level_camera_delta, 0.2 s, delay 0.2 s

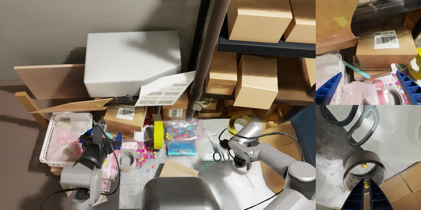R 427 1241 370, 25 97 0, 53 -14 83, 8. L -198 1052 432, 12 57 81, 99 3 -17, 102. Camera 1307, 2 88 47, 100 -2 0

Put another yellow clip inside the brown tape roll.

R507532499499499500512
